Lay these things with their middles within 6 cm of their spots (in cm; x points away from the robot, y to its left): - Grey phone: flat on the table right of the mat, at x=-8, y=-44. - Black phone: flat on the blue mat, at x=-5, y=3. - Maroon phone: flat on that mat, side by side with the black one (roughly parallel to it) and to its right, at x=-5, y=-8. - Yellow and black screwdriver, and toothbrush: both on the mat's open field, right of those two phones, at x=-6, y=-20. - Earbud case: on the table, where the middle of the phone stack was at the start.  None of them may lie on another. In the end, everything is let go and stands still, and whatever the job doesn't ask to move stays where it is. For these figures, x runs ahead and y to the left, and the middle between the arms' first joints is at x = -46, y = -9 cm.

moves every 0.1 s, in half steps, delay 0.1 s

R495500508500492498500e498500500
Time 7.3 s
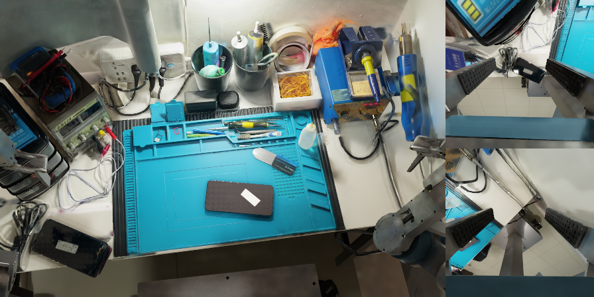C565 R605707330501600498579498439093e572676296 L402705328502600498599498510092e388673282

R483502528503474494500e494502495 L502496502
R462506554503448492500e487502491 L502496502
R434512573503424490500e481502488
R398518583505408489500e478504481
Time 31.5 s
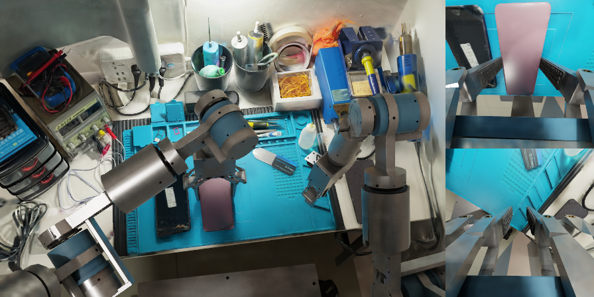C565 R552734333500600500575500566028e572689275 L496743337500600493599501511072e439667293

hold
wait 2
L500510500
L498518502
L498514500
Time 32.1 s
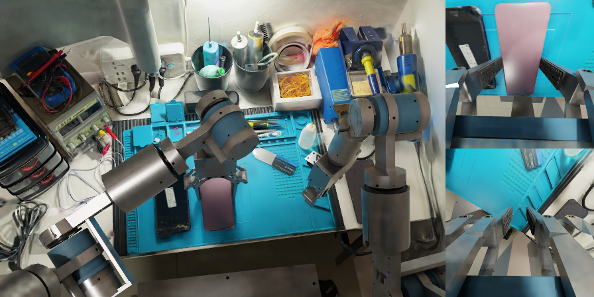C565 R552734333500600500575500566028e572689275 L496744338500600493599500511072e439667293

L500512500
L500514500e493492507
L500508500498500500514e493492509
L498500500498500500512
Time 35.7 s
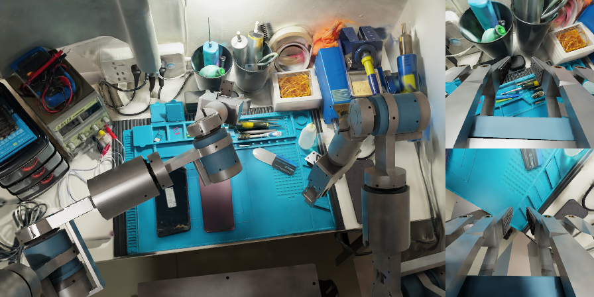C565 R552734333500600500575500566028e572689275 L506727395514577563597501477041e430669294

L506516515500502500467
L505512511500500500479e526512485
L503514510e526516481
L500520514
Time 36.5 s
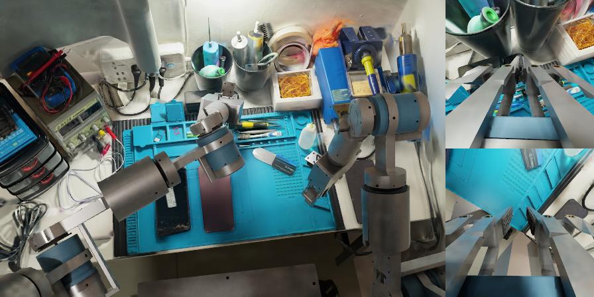C565 R552734333500600500575500566028e572689275 L506737401515577562597501476004e435670292

L501520512e517502494
L501524506
L510514501
L520502498
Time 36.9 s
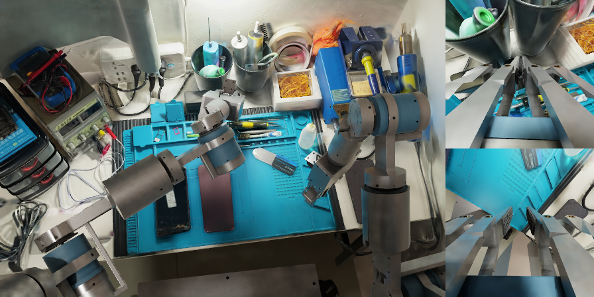C565 R552734333500600500575500566028e572689275 L508738404515576564597501475004e438669292

L520502498
L520502498
L518502498
L514504498
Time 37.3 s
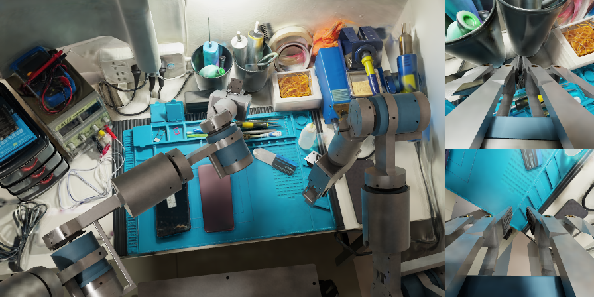C565 R552734333500600500575500566028e572689275 L512738404515576563597501476004e441667293

L512504497
L512502497
L512502497
L510502499
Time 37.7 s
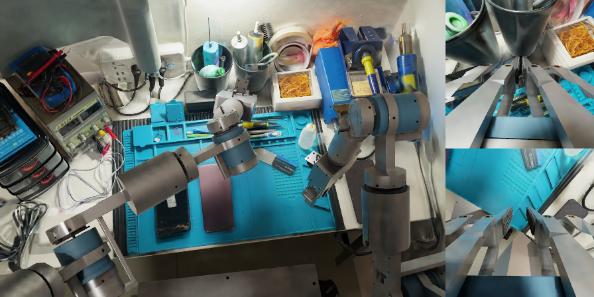C565 R552734333500600500575500566028e572689275 L515738404515576563597501476004e443664294

L504504498
L499492494498500500540
L495484489498500500540
L491486493500500500540e495520487
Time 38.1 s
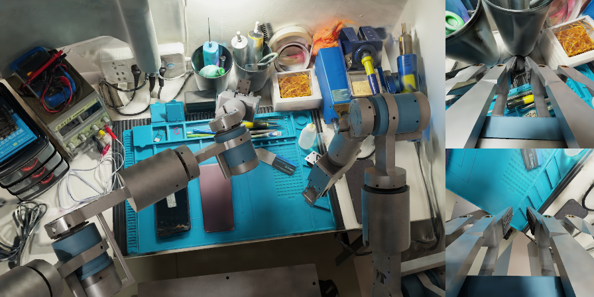C565 R552734333500600500575500566028e572689275 L515737403515577562597500476035e442664295

L488488497500500500540e500520484
L494494497500498500528
L498498500500500500514
hold
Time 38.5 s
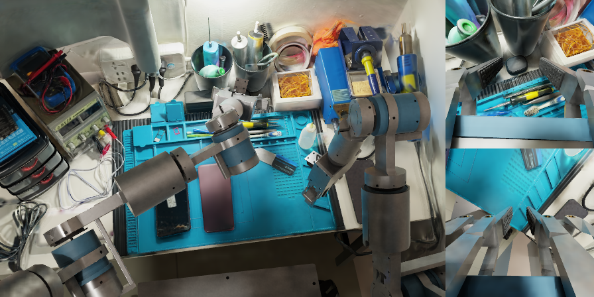C565 R552734333500600500575500566028e572689275 L514735402515576563597501476074e442666293

hold
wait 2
L499512506
L499520512
L499520512500498500500
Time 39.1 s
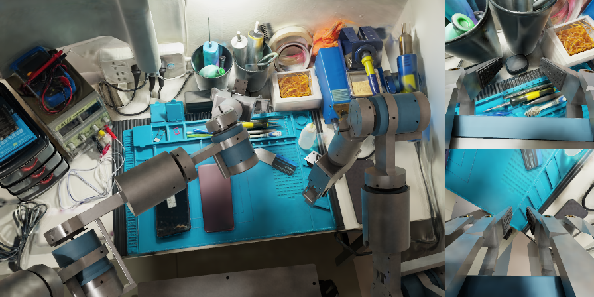C565 R552734333500600500575500566028e572689275 L513740403515577562597501476074e442665294

L501522510
L501524508
L499526506
L500522504
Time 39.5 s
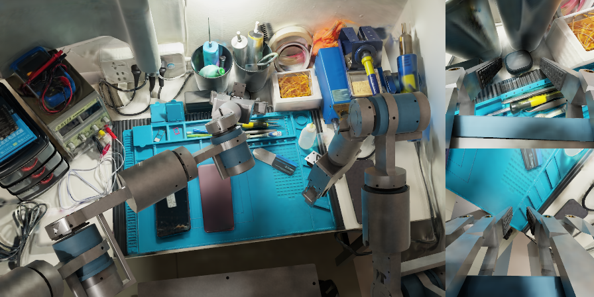C565 R552734333500600500575500566028e572689275 L512744404514577562597500477074e443663295

L498506500500500500471
L499494494500500500470
L499488488500500500481
L500482482500500500486e501532476
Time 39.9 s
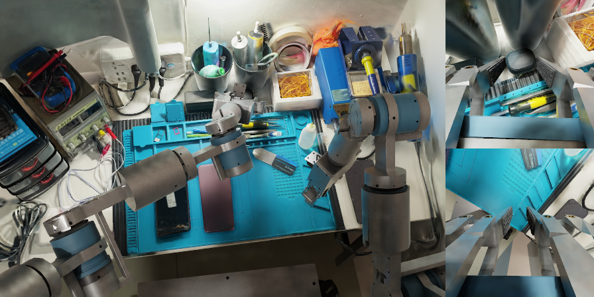C565 R552734333500600500575500566028e572689275 L513742403515577563597501476060e442664294

L500482480500500502486e505536472
L504484478500500500486
L502482480
L501488490
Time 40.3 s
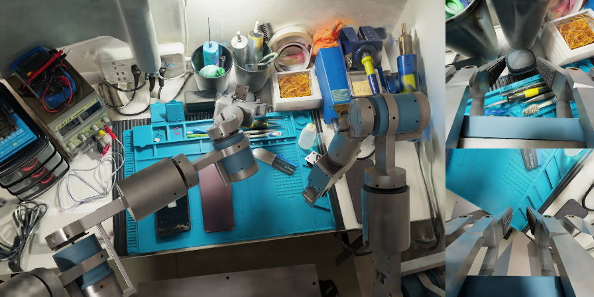C565 R552734333500600500575500566028e572689275 L514738399515577563597500476060e442668291

L499490490
L500484482e502518484
L502482480e504518482
L502484480
